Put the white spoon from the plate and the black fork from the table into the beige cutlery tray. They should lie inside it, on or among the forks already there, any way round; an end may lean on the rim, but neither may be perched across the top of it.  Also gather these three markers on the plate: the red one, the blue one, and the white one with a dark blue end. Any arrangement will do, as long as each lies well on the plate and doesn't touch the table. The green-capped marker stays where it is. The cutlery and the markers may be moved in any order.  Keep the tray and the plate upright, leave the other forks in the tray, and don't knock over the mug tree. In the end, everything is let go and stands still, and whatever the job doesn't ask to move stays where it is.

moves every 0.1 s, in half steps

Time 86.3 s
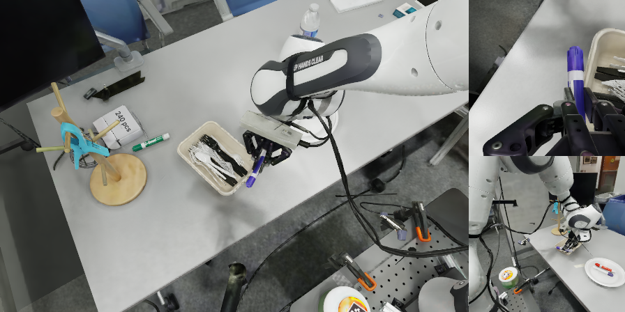C562 R515686337477587456411500546017e588549296

R565484548497504499490
R569484557497506499490
R557484545
R559486548497504499490
R558490553497504499490
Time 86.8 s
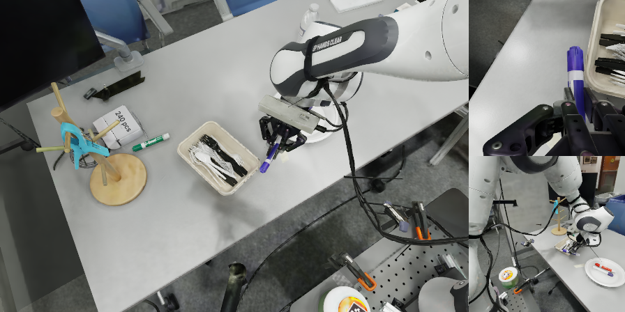C562 R525685347475587457414500551017e592549299

R564492561497504499490
R555494550
R557498554497504497490
R560500557498504496490
R566502565498504496490
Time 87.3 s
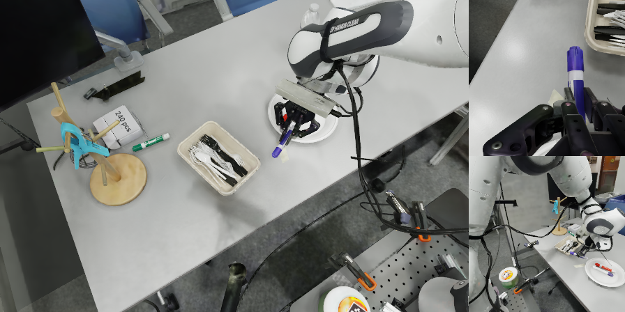C562 R533684357472587459416499555017e595550302

R556502552
R559502555497502497490
R561502558497502497490
R568502566498502496490
R559502555
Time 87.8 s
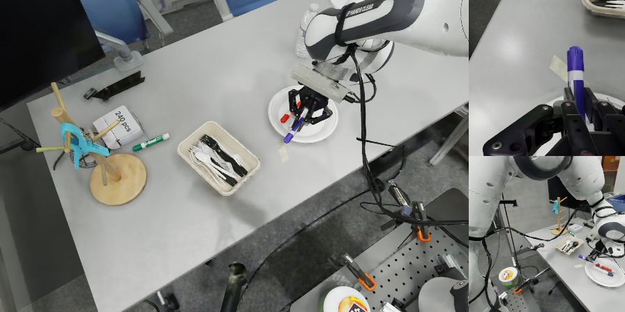C562 R544685370469587461420498560017e598553307

R562506556498502495490
R563508558496502495490
R568510566498504495490
R558508553498502495490
R558524551498500495490
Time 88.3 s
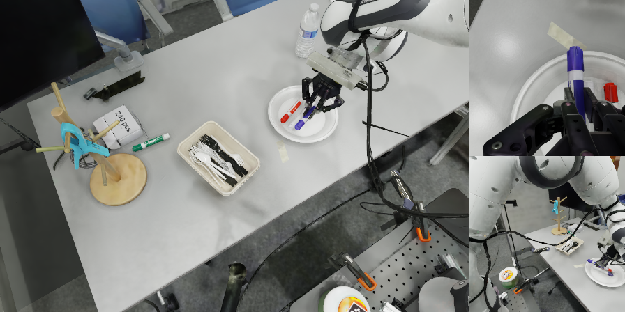C562 R553686381466587463423498564017e601558312

R552536545496498495490
R547538538495496493490
R535546526495496493490
R526546515498494495490
R518544505498494495490
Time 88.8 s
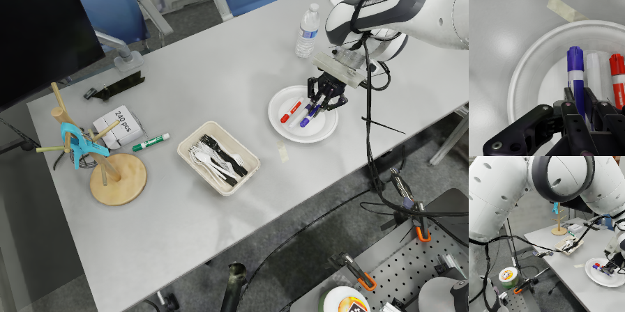C562 R558693387466586462424498565017e602564317

R514538502498494495490
R512530503499496494490
R513522505500496496490
R513520505502496495490
R511518506502496495490
